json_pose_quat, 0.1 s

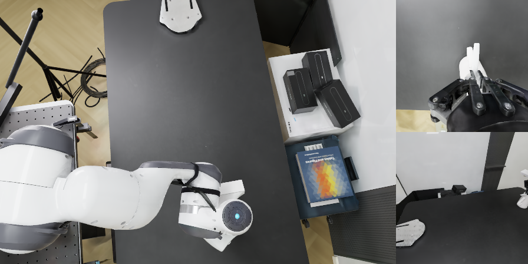R 639 -191 150, -1 1 -100, 100 1 -1, 11. Camera 550 -195 1247, 5 28 -96, 99 -17 0
{"arm": {"position": [0.639, -0.191, 0.150], "rotation": [0.006, -0.704, -0.710, 0.000], "gripper": 0.011}}

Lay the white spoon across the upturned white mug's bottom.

{"arm": {"position": [0.642, -0.192, 0.144], "rotation": [0.002, -0.704, -0.710, 0.000], "gripper": 0.000}}
